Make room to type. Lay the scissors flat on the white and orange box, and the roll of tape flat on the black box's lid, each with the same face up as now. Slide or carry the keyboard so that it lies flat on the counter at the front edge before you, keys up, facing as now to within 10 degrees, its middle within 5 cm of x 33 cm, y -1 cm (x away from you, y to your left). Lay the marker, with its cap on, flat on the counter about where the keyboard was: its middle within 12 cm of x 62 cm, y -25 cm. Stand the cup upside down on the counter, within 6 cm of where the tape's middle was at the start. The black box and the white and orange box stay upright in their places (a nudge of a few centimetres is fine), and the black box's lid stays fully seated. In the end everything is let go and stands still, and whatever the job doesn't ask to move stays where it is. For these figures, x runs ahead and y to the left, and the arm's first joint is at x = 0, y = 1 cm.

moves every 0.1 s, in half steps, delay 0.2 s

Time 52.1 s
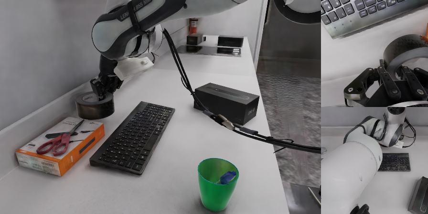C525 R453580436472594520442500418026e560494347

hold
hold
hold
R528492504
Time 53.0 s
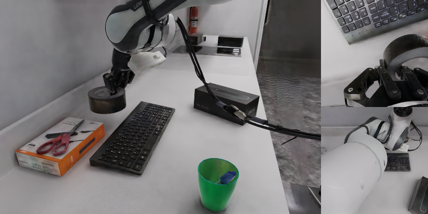C525 R466576439473594520442500419026e567485346

R567484509
R565484509
R564486506
R563486508
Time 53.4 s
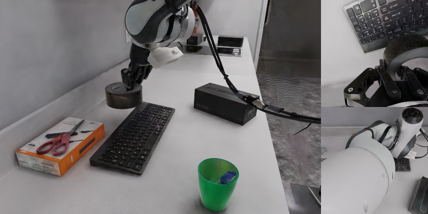C525 R480573441473594520442500419026e574477345

R565486509
R565486509
R565488509
R565490509
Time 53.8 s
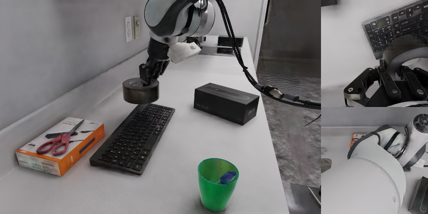C525 R493570444473594520442500419026e581470343

R567490509
R565490509
R565492509
R565494509
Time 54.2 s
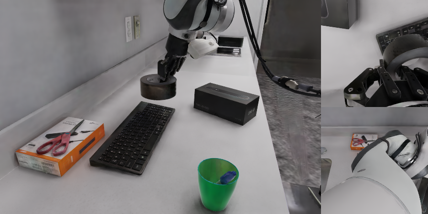C525 R508568446473594520442500419026e587466342

R566496511
R566494511
R565494509
R565496509
